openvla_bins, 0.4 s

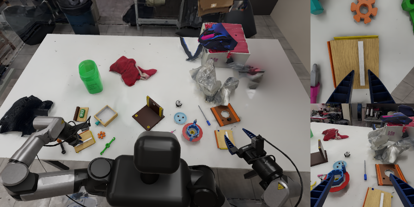R 400 154 870, -32 -61 72, 94 -28 19, 102. L -452 222 1050, 15 47 87, 52 72 -47, 25. Camera 1051, 0 -55 -83

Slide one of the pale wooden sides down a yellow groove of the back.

128 128 128 128 128 128 255 129 131 134 128 128 128 61
